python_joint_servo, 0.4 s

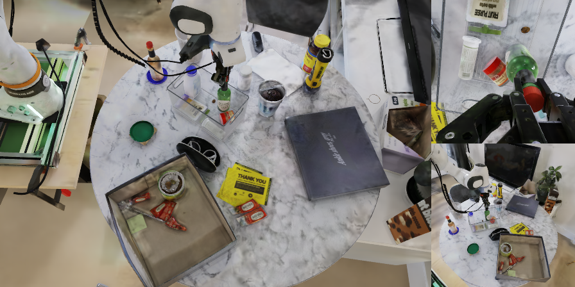R joints 26 27 -24 -113 16 139 18, 617 38 177, 1 1 -100, 44 90 1, 23. Camera 602 -595 974, -1 45 -89, 100 2 0
arm.servo_j([0.456, 0.468, -0.418, -1.965, 0.280, 2.421, 0.314])
arm.gripper.move(0.023)

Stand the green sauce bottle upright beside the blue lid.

arm.servo_j([0.501, 0.281, -0.478, -1.979, 0.159, 2.259, 0.378])
arm.gripper.move(0.000)
